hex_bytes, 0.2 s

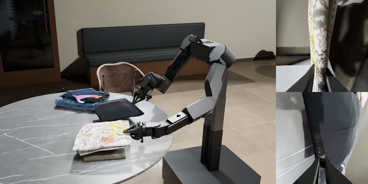R -26 728 1797, -64 69 -33, -62 -72 -32, 9. L -66 746 1408, -99 5 -10, 5 100 0, 18. Base. Camera 837, 0 34 94, 100 0 0

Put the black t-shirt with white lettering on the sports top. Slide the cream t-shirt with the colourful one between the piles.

61A8DD7AE7FE7EE800FFF8B17F383680480A801FFF800800800
